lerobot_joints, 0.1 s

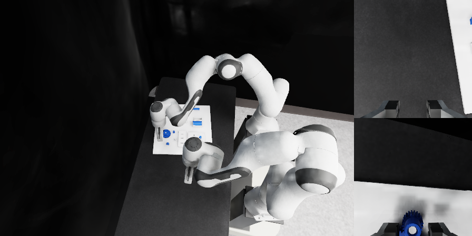R joints -20 54 38 -98 -46 135 72, 632 -91 31, -1 -1 -100, 24 -97 1, 28. L joints -6 -10 -4 -154 -2 143 36, 401 178 200, 0 0 -100, 0 -100 0, 27. Camera 400 562 1298, 10 -52 -85, -98 -18 0
{"right_j1.pos": -20.2, "right_j2.pos": 54.4, "right_j3.pos": 38.0, "right_j4.pos": -98.1, "right_j5.pos": -45.8, "right_j6.pos": 135.0, "right_j7.pos": 71.6, "right_grip.pos": 36, "left_j1.pos": -6.3, "left_j2.pos": -10.3, "left_j3.pos": -4.2, "left_j4.pos": -153.7, "left_j5.pos": -1.6, "left_j6.pos": 143.2, "left_j7.pos": 36.0, "left_grip.pos": 34}

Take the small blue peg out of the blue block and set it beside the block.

{"right_j1.pos": -20.1, "right_j2.pos": 54.4, "right_j3.pos": 37.7, "right_j4.pos": -98.2, "right_j5.pos": -45.9, "right_j6.pos": 136.1, "right_j7.pos": 71.8, "right_grip.pos": 38, "left_j1.pos": -6.3, "left_j2.pos": -10.3, "left_j3.pos": -4.2, "left_j4.pos": -153.7, "left_j5.pos": -1.6, "left_j6.pos": 143.2, "left_j7.pos": 36.0, "left_grip.pos": 34}
